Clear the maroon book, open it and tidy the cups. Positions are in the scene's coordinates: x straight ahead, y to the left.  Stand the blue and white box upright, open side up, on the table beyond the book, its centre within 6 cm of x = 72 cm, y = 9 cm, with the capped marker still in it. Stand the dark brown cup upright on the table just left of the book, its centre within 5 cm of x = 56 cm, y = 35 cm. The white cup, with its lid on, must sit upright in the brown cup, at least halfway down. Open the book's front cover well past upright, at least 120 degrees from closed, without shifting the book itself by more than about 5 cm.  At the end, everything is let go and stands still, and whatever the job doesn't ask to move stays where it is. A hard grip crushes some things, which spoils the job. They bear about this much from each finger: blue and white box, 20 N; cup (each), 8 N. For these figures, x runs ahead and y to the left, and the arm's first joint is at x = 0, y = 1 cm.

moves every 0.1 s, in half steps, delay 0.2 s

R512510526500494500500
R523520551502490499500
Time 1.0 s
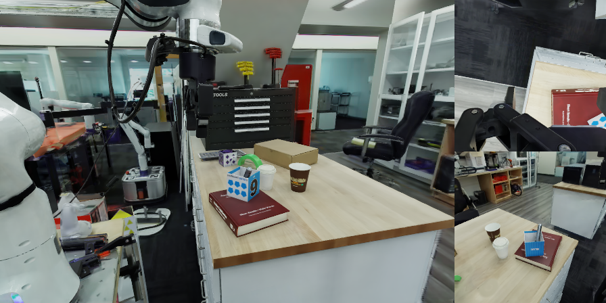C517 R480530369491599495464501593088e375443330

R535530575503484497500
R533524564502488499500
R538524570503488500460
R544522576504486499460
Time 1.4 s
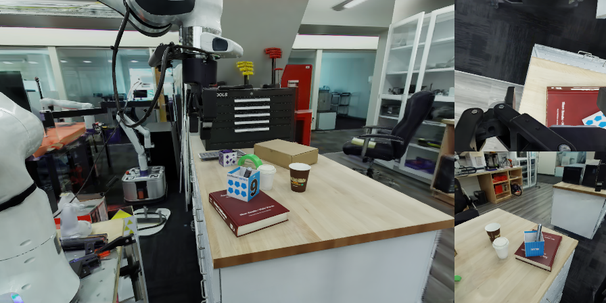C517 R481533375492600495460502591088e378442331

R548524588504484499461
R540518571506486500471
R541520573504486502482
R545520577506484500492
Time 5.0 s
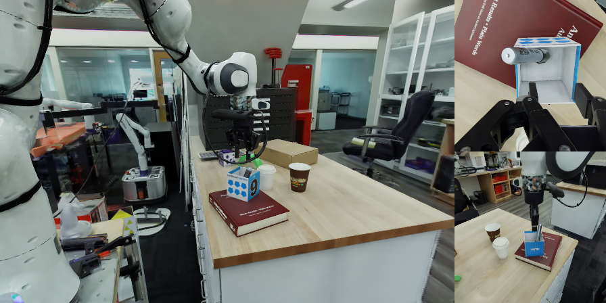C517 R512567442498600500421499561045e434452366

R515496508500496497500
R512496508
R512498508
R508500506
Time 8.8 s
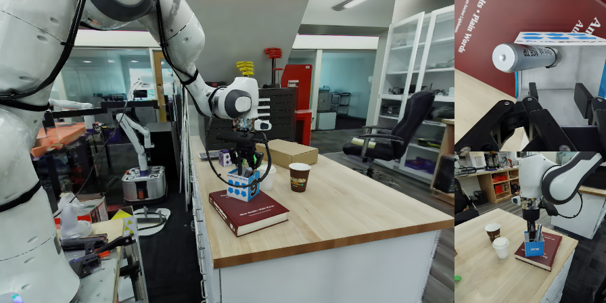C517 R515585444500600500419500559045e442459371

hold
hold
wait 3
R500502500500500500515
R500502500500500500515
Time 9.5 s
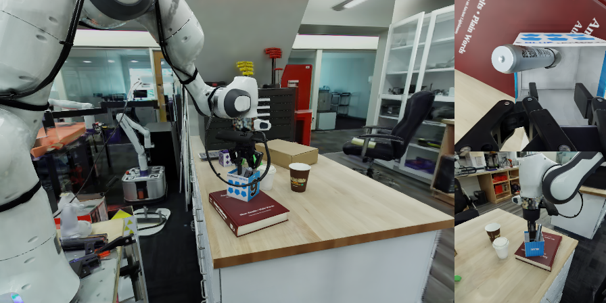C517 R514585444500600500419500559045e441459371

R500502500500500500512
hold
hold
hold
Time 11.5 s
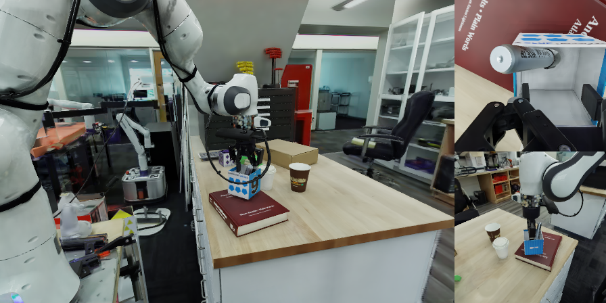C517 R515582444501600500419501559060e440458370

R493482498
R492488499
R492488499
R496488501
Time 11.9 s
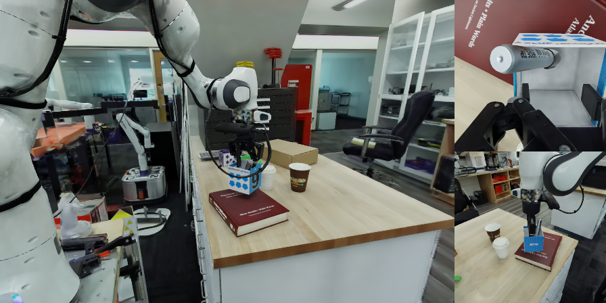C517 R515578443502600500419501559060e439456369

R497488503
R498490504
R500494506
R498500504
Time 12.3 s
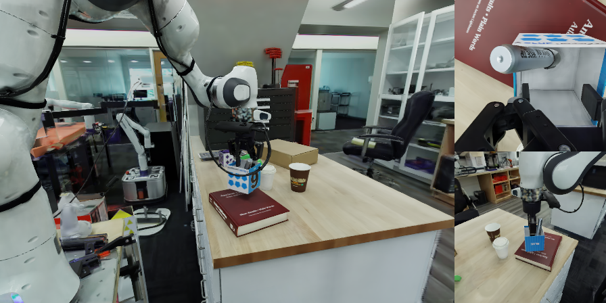C517 R515577443501600499419501559060e438456369

hold
hold
hold
hold
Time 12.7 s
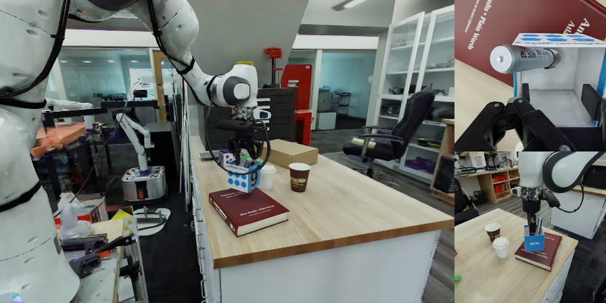C517 R514576443500600500420500560060e438456369

hold
hold
hold
hold
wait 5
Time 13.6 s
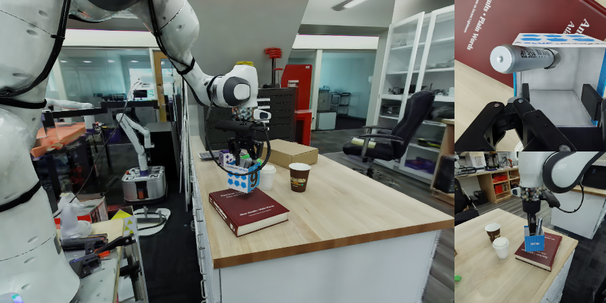C517 R514576443500600500419500559060e438456369

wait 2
R530498492500504500500
R559500483500508500500
R581500478500510500500
R594502472500512500500
R599504474498512501500
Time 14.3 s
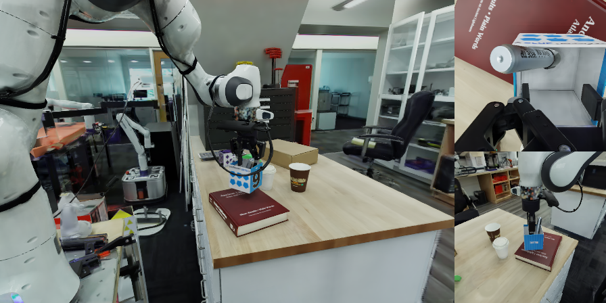C517 R518576442500600500421500561060e440457368

R594504478498512501500
R594504480498512501500
R595504482498512501500
R594504480497512500500
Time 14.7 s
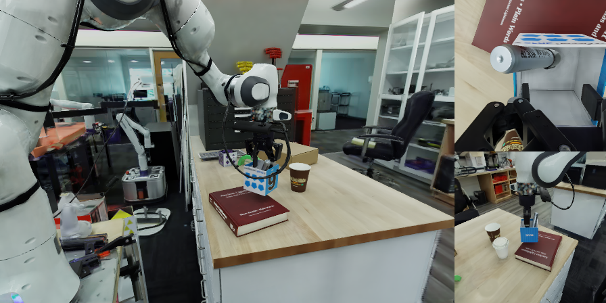C517 R531576437500600501425500566060e445461368

R597504481497512500500
R599504481498512501500
R595504482498512501500
R599504481498512501500
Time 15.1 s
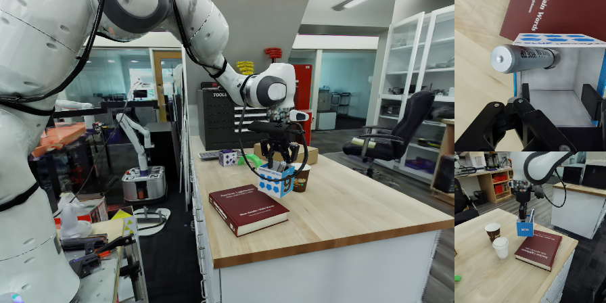C517 R544576432501600501429500571060e452466369

R601504480498512501500
R598504482497510500500
R593524486497510500500
R583540490497510500500
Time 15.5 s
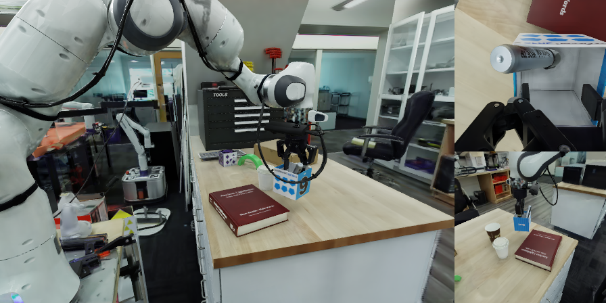C517 R557577428500600501434499575060e458474369

R561540498497506500500
R539550503
R522550507
R512546508
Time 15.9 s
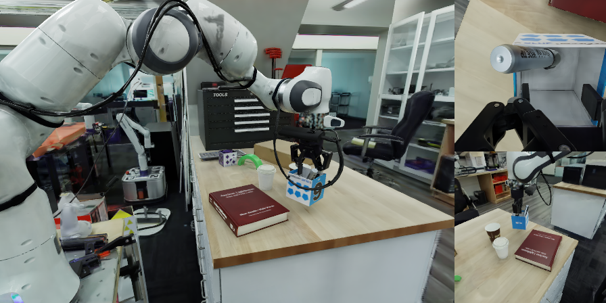C517 R567581425500600501437499578060e464483370

R511530509
R511524509
R512520511
R512520511
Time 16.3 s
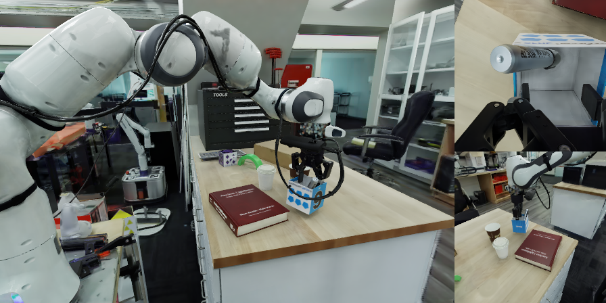C517 R568588424498600500437498578060e467488370

R513520512
R512522511
R512522511
R512522511
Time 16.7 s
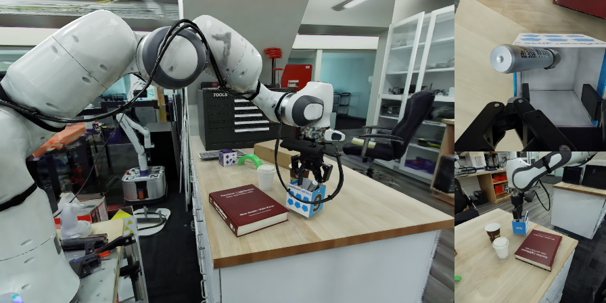C517 R568591424497600500437498578060e467490371

R512516511
R513510510
R513504510498500494500
R513504510498500494500
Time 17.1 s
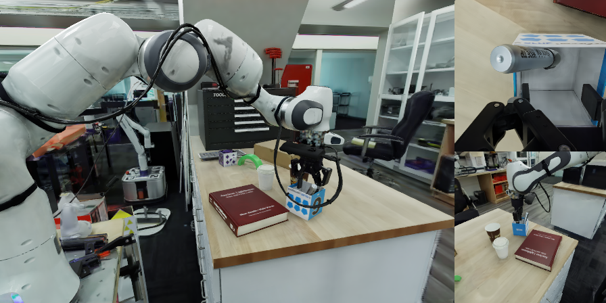C517 R567594425497600500437498578060e468491371

R513504510498500494500
R512504508
R511502507
R508502503
R506502500
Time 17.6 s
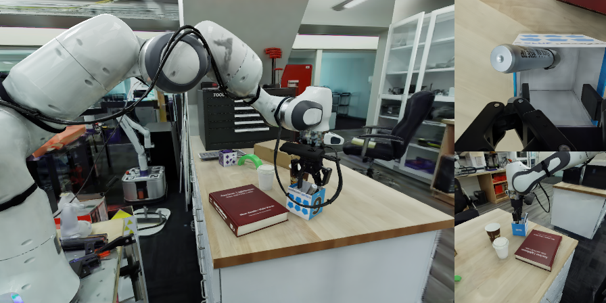C517 R568594426498600500437499578060e468491371

R504500499
R503500497
hold
hold
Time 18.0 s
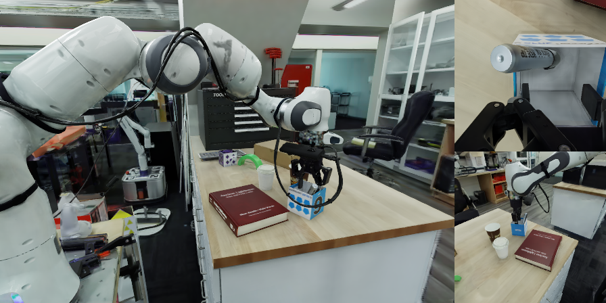C517 R569595426500600499436500577060e468492372

hold
hold
R499500498500502500485
R499500498500502500485
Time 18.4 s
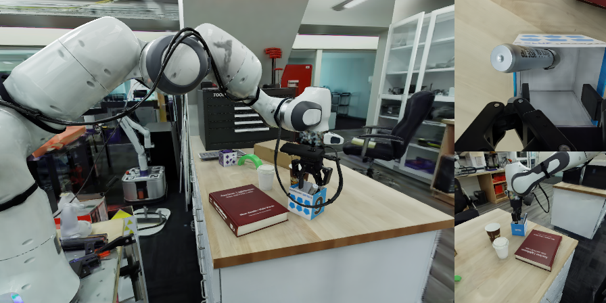C517 R569595426500600499437501578060e468492372

R499500498500500500488
hold
hold
R500500500
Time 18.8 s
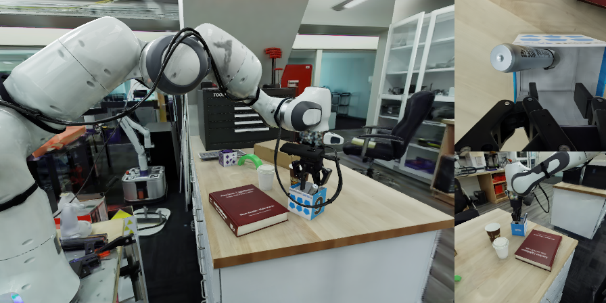C517 R569595426500600499438501578045e468492372

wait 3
R500458500
R500416500
R480394514502506493500
R455386525504510486500
R426418540506516479500
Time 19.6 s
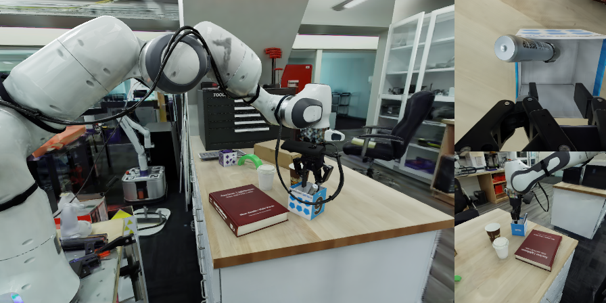C517 R571590427502600500438501578045e467490372

R403454546506520474500
R403484531503518476500
R399500523503518476500
R402500518505520472500
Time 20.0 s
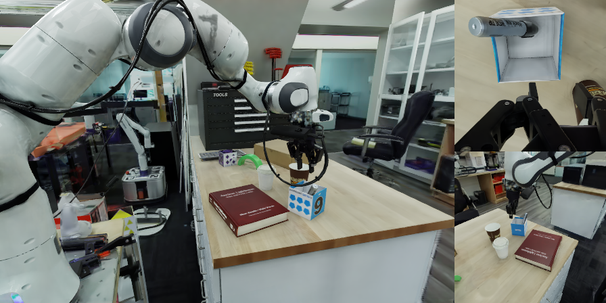C517 R567578437515599505444504583045e460479373

R416496509505518475500
R411494513506520474500
R411490519508522472500
R421490512508520475500
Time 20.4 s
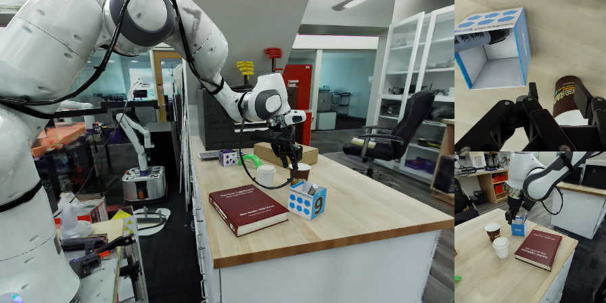C517 R557579445529595507452508587045e450470377

R416492519508520475540
R417490523509522471540
R429490516508520475540
R424492522509520474530
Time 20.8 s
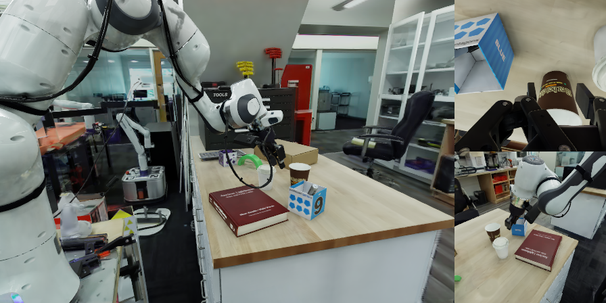C517 R547579452544589507462511592053e440466382

R426494527511522472520
R440494519510518475510
R440502528511520472500
R442508534512522468500
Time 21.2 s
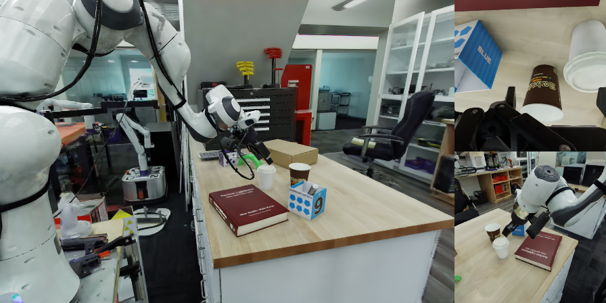C517 R536578459558581506472512595087e427465391

R459510522509518474500
R458516531510520468500
R460518534511522464500
R480512520508518469500
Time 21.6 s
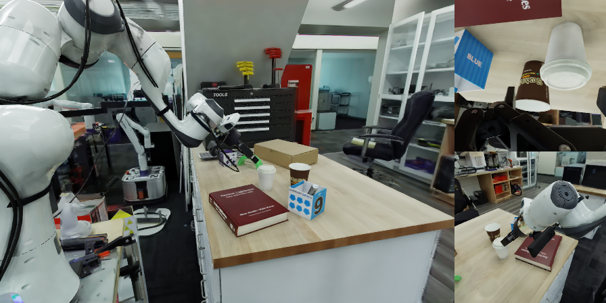C517 R526578466569572505483510598088e411469400

R483520523508520467500
R493520519508522467500
R503516516507522468500
R513518512507518471500
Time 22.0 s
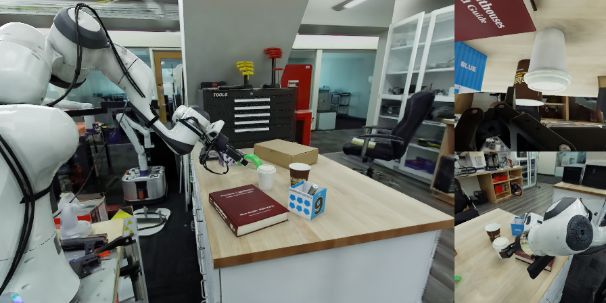C517 R518582472578562503492506599088e397479408

R522520507505516475500
R528518499505516478500
R529514497504514480500
R526508496504514483500
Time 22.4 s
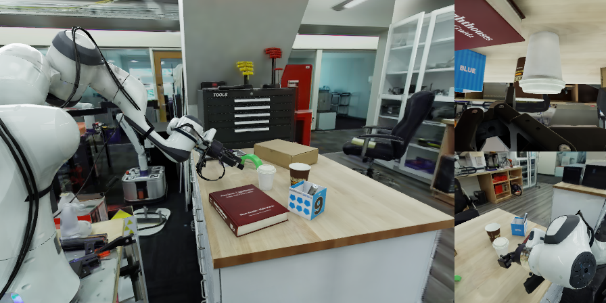C517 R517587475585553499499504600088e389491413

R523504496503512485500
R521504497504512486500
R520504496504512486500
R519500494504512489500
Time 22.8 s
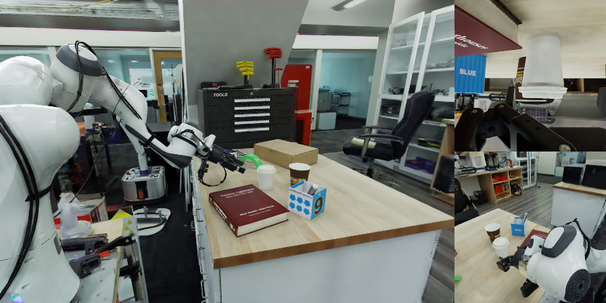C517 R518590475588547497502502600088e387498416

R516496491502510490500
R513490491502508493500
R515486490500508494500
R514486488500508494500
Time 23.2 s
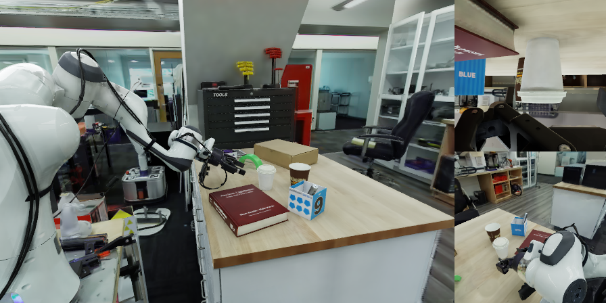C517 R519592476590544496504501600088e387502417

R514486488500508497500
R511490491500506497500
R505494493
R502498496
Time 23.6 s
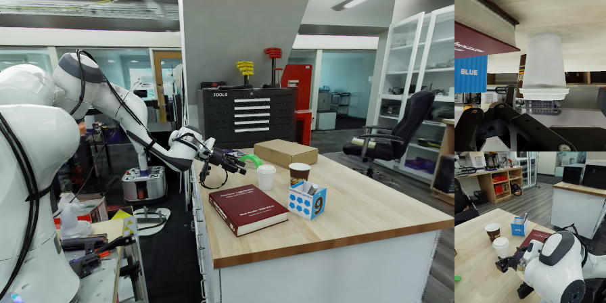C517 R520591475590543495506500600088e386503417

hold
hold
hold
hold
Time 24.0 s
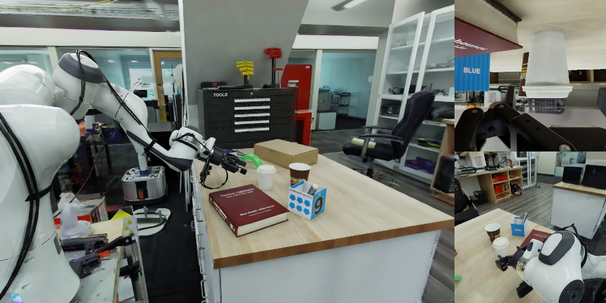C517 R521591475590542493508499600088e387503417

hold
R527514504
R552528508
R552528508
R566538507
R566544507
R565544508
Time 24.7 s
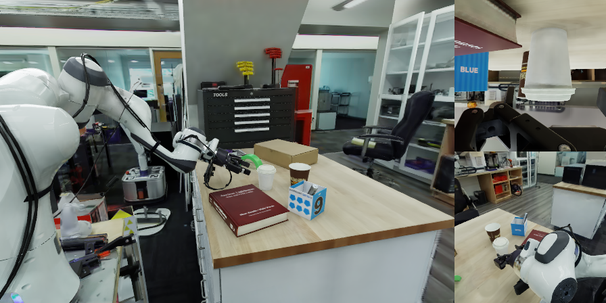C517 R526592475591541492508500600088e390506418

R559542507501496504500
R549538508502496506500
R539534509502496506500
R530530511502496506500
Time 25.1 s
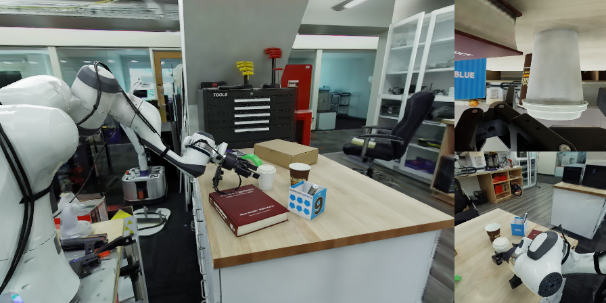C517 R535596473591540491509501600088e397511419

R523526512502494506500
R520524512504494507500
R521524509504494507500
R521524506504496507500
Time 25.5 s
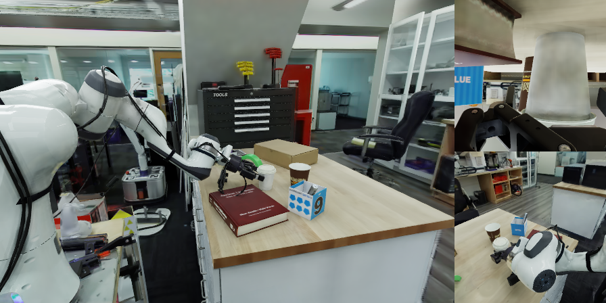C517 R539598473591539491509502600088e401514420

R521524506504496507500
R516522507504496507500
R512524505504496507500
R507524505504496507500
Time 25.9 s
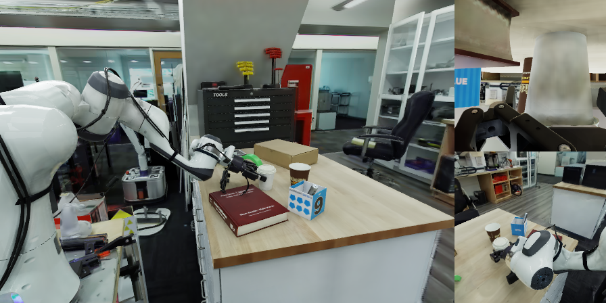C517 R542599473591540491509502600088e403515420

R505524503502496506500
R505524503502496506500
R505524503504496507500
R506522500504498505500
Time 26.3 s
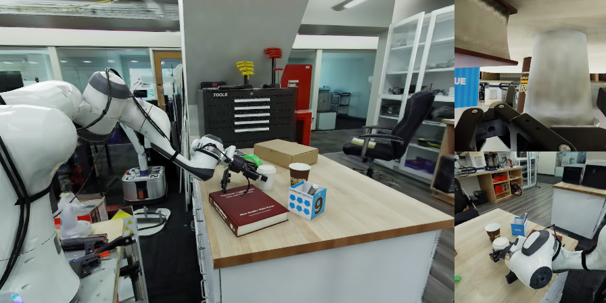C517 R542599473591540491509502600088e403516420

R506522500504498505500
R504522499504498505500
R504522499504498505500
R504528499504498505500
R502532499504498505500
R502534499504498505500
R502534499504498505500
R503534497504500505500
R503534497504500505500
R503534497504500505500
R503532497504500505500
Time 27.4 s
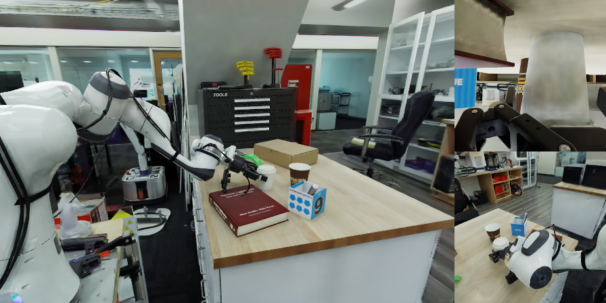C517 R542599474591540492507502600088e404516420

R503532495504500505500
R503532495504500505500
R503532495504500505500
R503518495505510503500
R503502495505520503500
R503504495504532505500
R500506497504536505500
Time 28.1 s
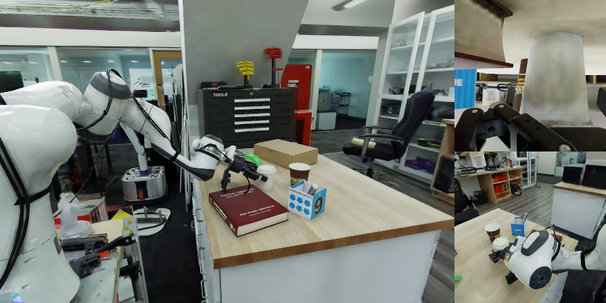C517 R543599474591540491509502600088e404516420

R496508501502534506500
R497508503502530506500
R500506503504522505500
R503502503503514503500
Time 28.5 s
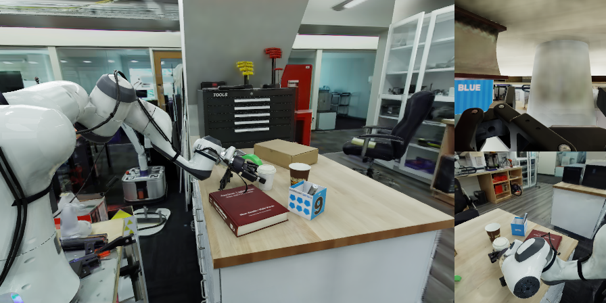C517 R542601472588540476526501597088e408517419

R504498502501506502500
R503498503
hold
hold
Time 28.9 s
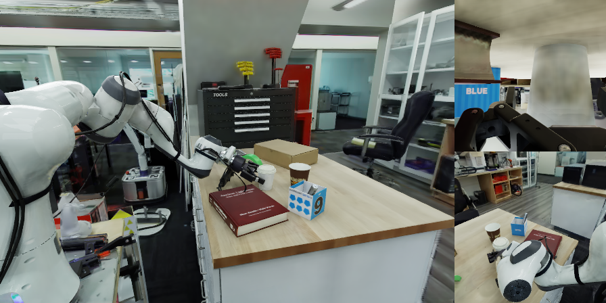C517 R542602472586542471532500595088e411518419

hold
hold
hold
hold
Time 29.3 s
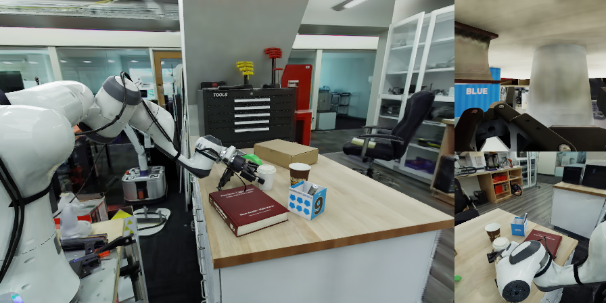C517 R542602472586542470532500595088e411518419

hold
hold
hold
R499498498500500500484
R499498498500500500484
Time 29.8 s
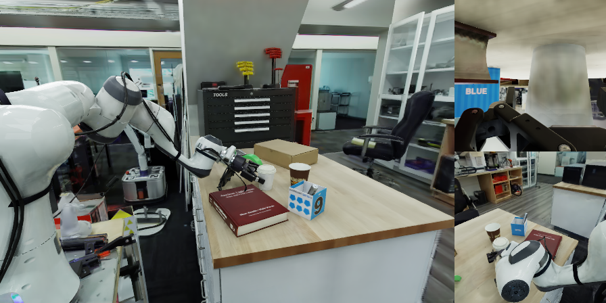C517 R542602473586542470533500595088e412518419

R499498498500500500486
hold
hold
hold
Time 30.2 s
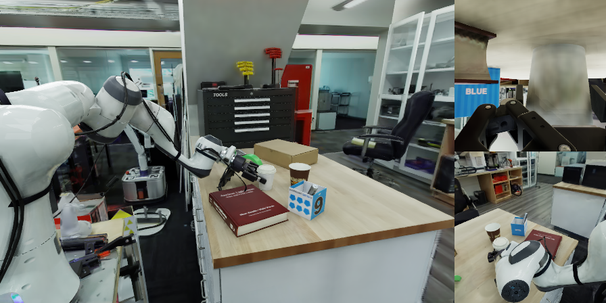C517 R542602473586542470533500595072e412518419

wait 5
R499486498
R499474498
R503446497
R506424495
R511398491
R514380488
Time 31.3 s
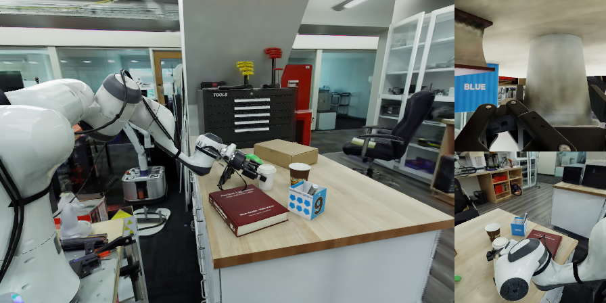C517 R543599473586542471532500595071e412515419

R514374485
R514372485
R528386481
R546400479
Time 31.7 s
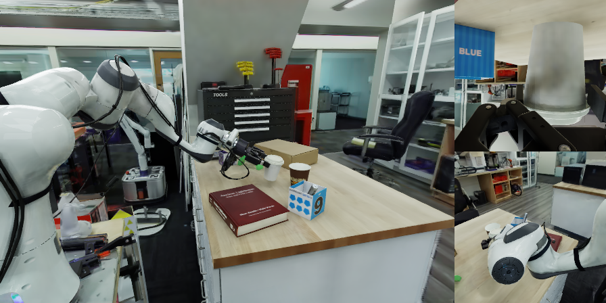C517 R546582474586542471532500595071e412506418

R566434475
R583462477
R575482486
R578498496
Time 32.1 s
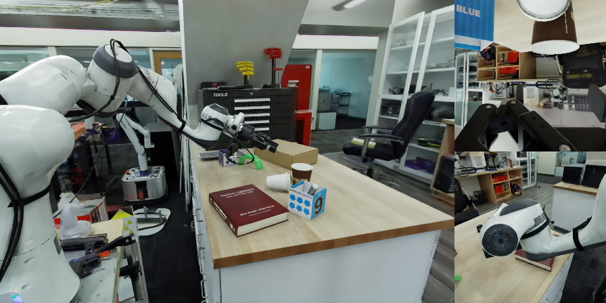C517 R553567470585542470534500594071e414498415

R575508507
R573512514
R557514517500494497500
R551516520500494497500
